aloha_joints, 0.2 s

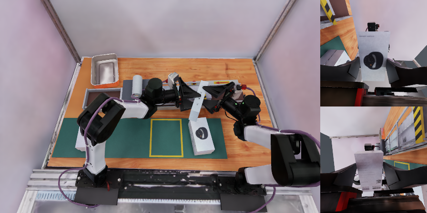R joints 5 82 25 56 -39 90, 341 -142 201, 72 69 -4, -5 -1 -100, 85. L joints -37 113 60 52 42 -90, 310 -105 201, 19 -98 -2, 2 -1 100, 79. Camera -111 20 855, 50 4 -86, 5 -100 -2
[-0.653, 1.971, 1.040, 0.913, 0.735, -1.567, 0.92, 0.082, 1.434, 0.432, 0.970, -0.679, 1.566, 1.00]

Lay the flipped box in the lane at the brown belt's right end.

[-0.652, 1.973, 1.049, 0.897, 0.738, -1.567, 0.78, 0.083, 1.443, 0.426, 0.985, -0.665, 1.569, 1.00]
